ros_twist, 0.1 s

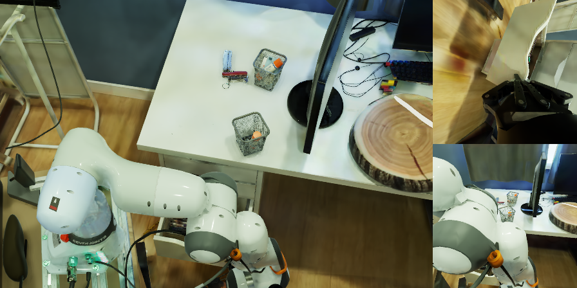R 378 9 -275, -3 79 -61, -17 59 79, 0. Camera 183 -659 1476, 12 55 -83, 98 -21 0

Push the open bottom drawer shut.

twist: {linear: {x: 0.003, y: 0.001, z: 0.002}, angular: {x: 0.00, y: 0.00, z: 0.00}}
gripper: {position: 0.000}
